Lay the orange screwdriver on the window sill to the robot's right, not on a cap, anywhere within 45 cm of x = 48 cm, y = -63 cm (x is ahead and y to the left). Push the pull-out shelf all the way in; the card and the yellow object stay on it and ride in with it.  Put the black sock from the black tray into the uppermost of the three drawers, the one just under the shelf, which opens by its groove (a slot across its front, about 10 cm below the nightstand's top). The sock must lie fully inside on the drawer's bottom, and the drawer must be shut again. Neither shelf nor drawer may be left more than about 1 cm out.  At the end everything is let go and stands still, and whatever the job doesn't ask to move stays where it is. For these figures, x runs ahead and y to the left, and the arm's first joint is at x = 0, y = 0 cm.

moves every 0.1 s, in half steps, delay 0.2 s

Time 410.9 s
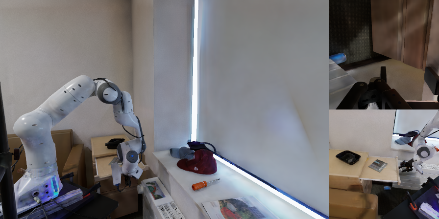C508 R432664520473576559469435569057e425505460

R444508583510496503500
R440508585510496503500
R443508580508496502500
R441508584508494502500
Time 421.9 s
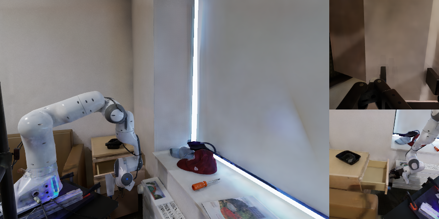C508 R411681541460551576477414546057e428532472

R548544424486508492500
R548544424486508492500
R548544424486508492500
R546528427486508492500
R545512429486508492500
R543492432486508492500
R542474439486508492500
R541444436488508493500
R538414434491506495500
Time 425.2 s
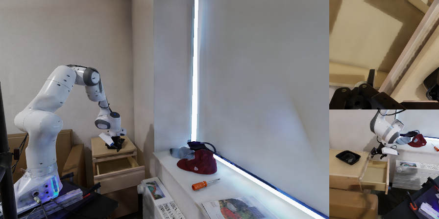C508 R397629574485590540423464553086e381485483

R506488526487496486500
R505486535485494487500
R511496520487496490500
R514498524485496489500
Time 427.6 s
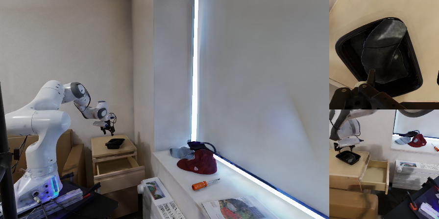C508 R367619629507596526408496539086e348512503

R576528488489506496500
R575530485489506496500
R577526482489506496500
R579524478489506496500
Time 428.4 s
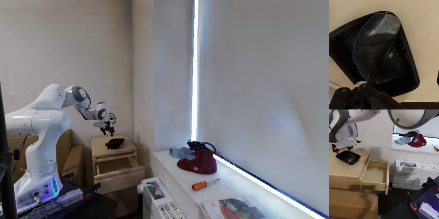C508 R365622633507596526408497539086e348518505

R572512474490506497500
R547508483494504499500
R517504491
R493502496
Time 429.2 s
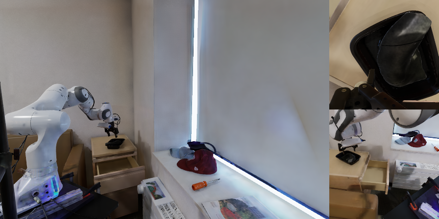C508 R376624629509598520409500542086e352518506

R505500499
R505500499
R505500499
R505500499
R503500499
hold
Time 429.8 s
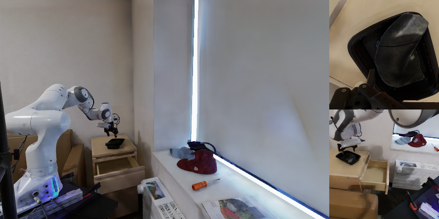C508 R375624629509598520409500542086e352518506

hold
hold
R504510498500496500500
R509520496
R514542496500494500500
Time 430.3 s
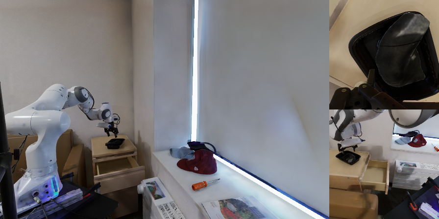C508 R376624629509598520409500542086e352519506

R515560497
R511552501
R505552507
R499546513
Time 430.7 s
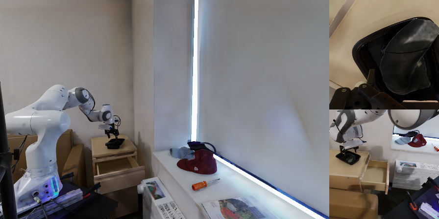C508 R378629627509598518408501540086e353520506

R496542519
R495530520506498501500
R497526521506498501500
R500524521506500501500
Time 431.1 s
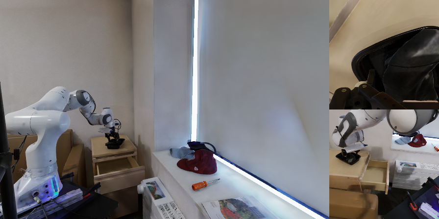C508 R378636626509598517408502540086e353524507

R500522521506500501500
R500522521506500501500
R500522521506500501500
R498524520506500501500
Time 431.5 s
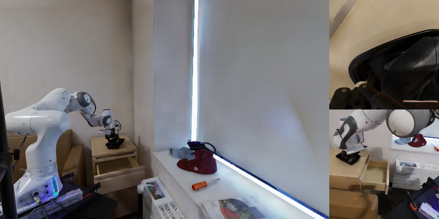C508 R378639626509598517408502539086e354527508

R498524520506500501500
R498518520508500502500
R498512520508500502500
R499506518506500501500
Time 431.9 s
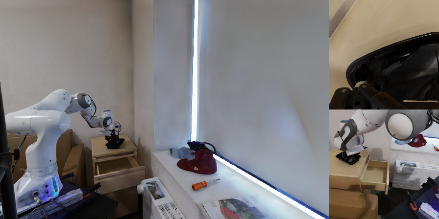C508 R378642626509598517408502539086e354529508

R499504518506500501500
R497504517506500501500
R498504515506500501500
R499504513
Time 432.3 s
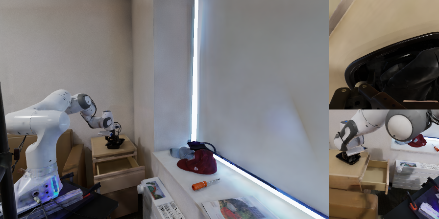C508 R378642627509598517408502539086e354530508

R499504511
R499502506
R498500503
hold
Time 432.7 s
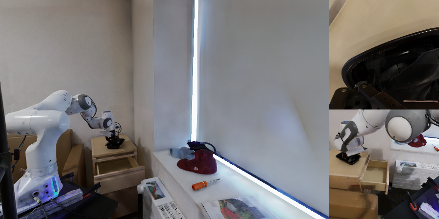C508 R378643628509598520408501539086e355531508

hold
hold
hold
hold
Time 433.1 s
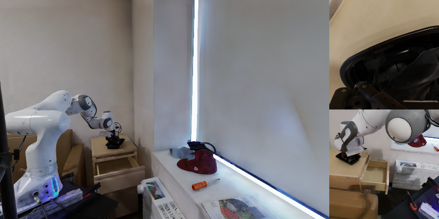C508 R378643629509598520408500539086e355531508

hold
R499500497500500500460
R499500497500500500460
R499500497500500500460
R499500497498500499460
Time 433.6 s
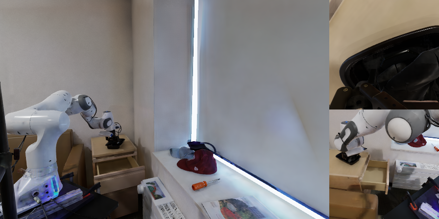C508 R378643629509598520408500539079e355531508

R499500497498500499460
R500500496498500499460
R500500496498500499460
R500502496498500499460
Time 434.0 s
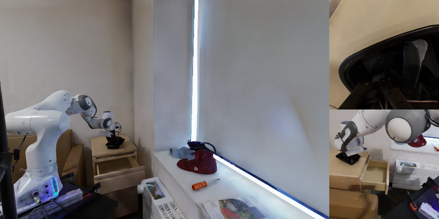C508 R378643629508598521408500539046e355531508

R500502496498500499460
R500502496498500499460
R500502496
R500502496
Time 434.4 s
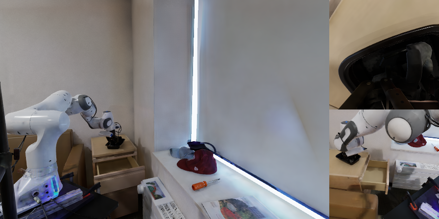C508 R378643629508598521408500539043e355531508

R500502496
R500502496
R500484496
R500468496
R501440494
R502416492
R505392487497508501460
R506378481497514501461
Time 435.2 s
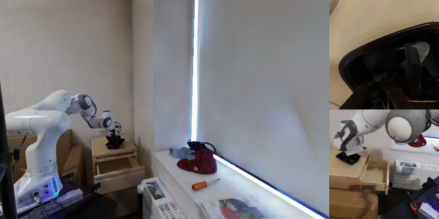C508 R378640629509597521408500539041e354529508

R509376473497522501461
R510378467497530501461
R508402466497528501490
R507424467497526501490
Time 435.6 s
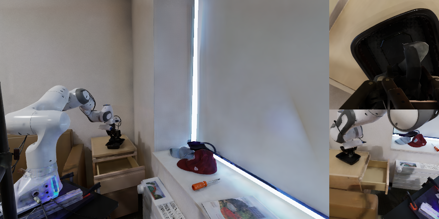C508 R379626629510597521410500544039e353520506

R504454472497518501490
R506474478498512499490
R504484484498508499490
R504486489498506499490
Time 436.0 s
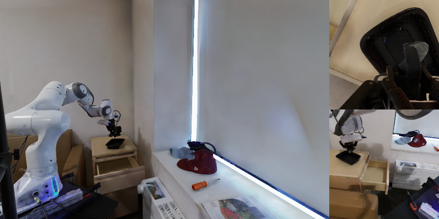C508 R379616627511598519415499552039e351513504

R504482493
R505480496
R502480497
R500486496
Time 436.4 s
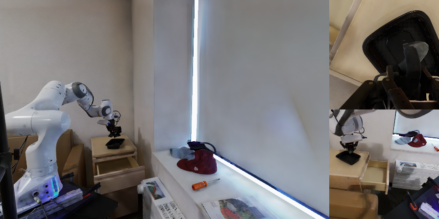C508 R379616626512598518415500553039e351512503

R500492496
hold
hold
R500504500
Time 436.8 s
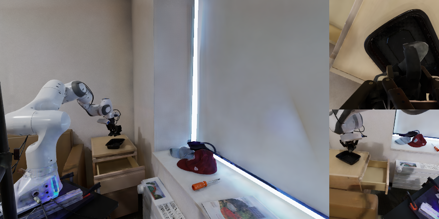C508 R380614625512598518416500555039e351510502

hold
hold
R500502504
R500502504
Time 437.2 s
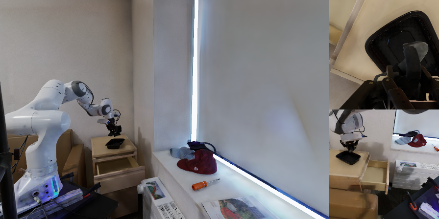C508 R380614625512598518416500555039e351510502

R500502504
R500500504
R500500504
R500500504
R500500504
R500500504
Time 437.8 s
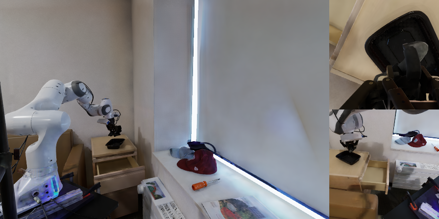C508 R380614625512598518416500555039e351510502

R500500504
R500500504
R501502503
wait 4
R507506483502506504490
R512508463503510506490
R521510436505516512490
R524508413508522518490
R523502396508524523490
R520498385508524526490
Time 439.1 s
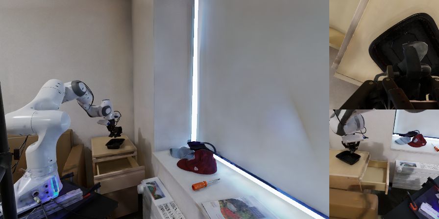C508 R382617621511598518419499558038e351508502

R511496380510524527490
R508494378510522527490
R501492397509516521490
R503490398509514521490
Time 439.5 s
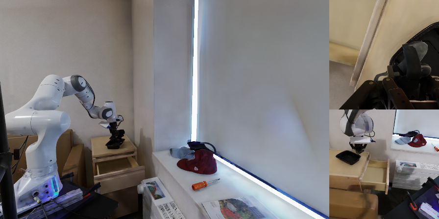C508 R388620609505598519429490569038e354500498

R504492396509516521490
R510494390510518522490
R508492405509516517490
R511498405510516515490
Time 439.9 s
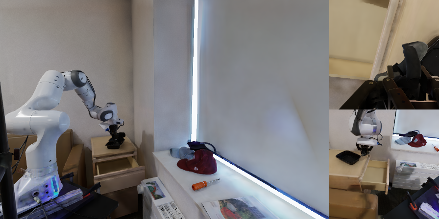C508 R390621597497598521437482576038e357492493

R509506404510516515490
R510514398511518518490
R511510412508514514490
R511524424507512511490
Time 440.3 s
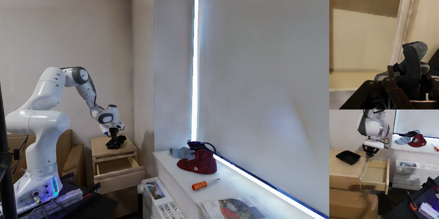C508 R393624586491597525447474581038e363487489

R508540433507512508490
R506558437508512507490
R507550447505508503490
R507564463504504500490
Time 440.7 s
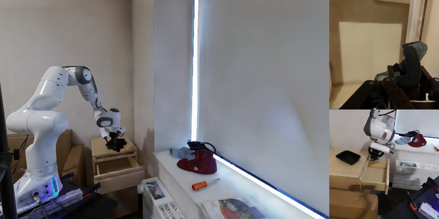C508 R394629576485595528456469584038e369486487

R507576476
R505588487504502498490
R507576492
R507582499
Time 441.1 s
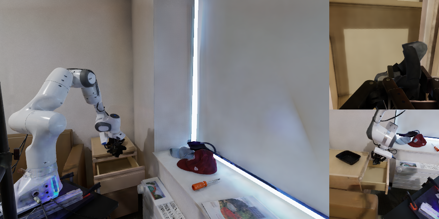C508 R394639571483594529459466585038e374490489

R510586503
R509594505503502495490
R510580503503502495490
R510586503501502494490
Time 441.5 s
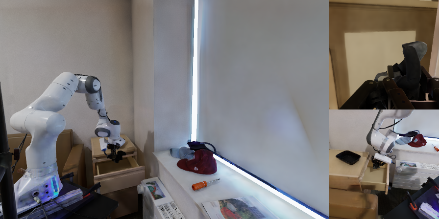C508 R394651571483594530459466585038e378498494

R510588503501502494490
R509596505503502495490
R508580502
R509584505
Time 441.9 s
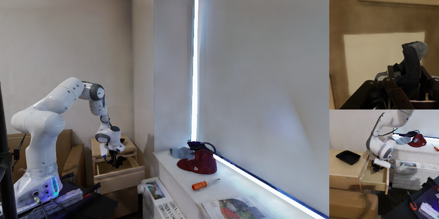C508 R393663571483594530459466585038e382508499

R509586508
R508572507501502494490
R503576511501502494490
R499578513501502494490
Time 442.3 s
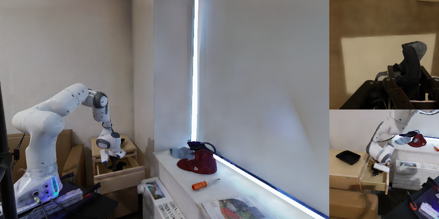C508 R393675572482594530460465585038e386519502

R500570516501500494490
R501564514499500493466
R502542508500500491466
R505526503500500491467
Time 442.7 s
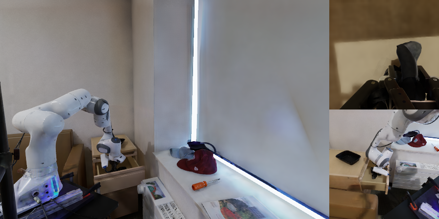C508 R392685575482593531461464585034e386529504

R505518496499500493490
R504518489497500494490
R503518486497500494540
R503518486497500494540
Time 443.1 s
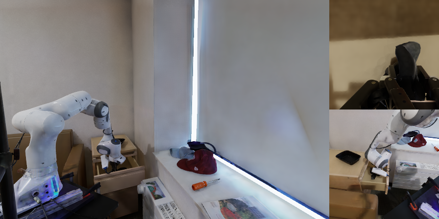C508 R392687577483593532460464584033e385533504

R504518484497500494540
R505514487497500494540
R504504493499500495536
R504496500499500497527
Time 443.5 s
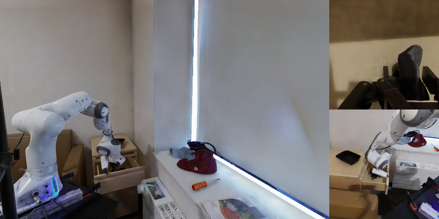C508 R392689576484594531460465585055e385534505

R503490502501500498518
R503490502500500500509
R503492499
R499492497
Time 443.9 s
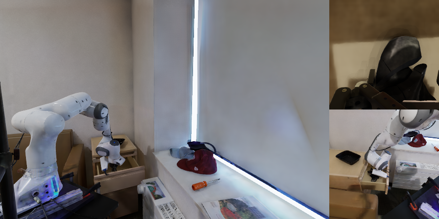C508 R392690576486594530459466585086e384535505

R497492498
R495492497
R495494497
R496496495
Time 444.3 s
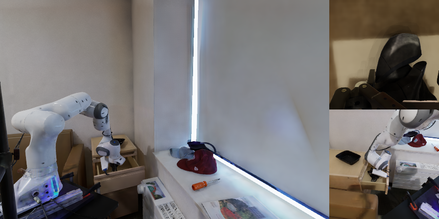C508 R393690576486594530459467585086e384535505

R494496494
R498480487
R501460482
R509422473
